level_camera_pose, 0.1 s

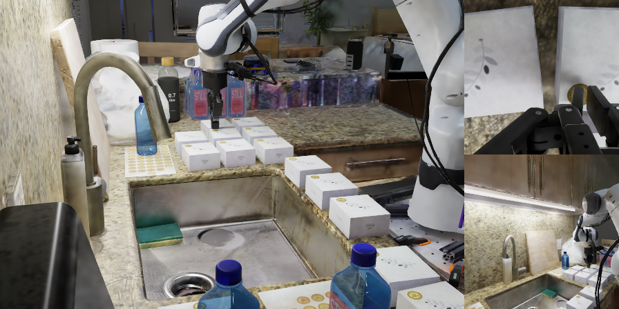R -50 394 1452, 1 100 -1, 21 -1 -98, 5. Camera 459, 0 32 95, 100 0 0
R487599613501600499521499402005

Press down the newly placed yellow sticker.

R487601613500600500521500402005
